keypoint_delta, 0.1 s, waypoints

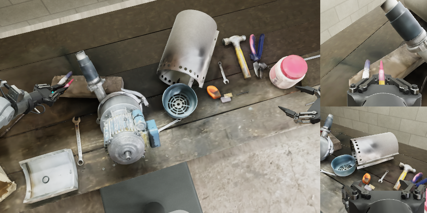R 416 810 249, -58 59 56, 67 -4 74, 89. L -370 962 337, 44 71 55, 78 0 -63, 14. Camera 1073, 0 97 26, 100 0 0

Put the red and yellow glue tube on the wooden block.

L513512510493499506515500490
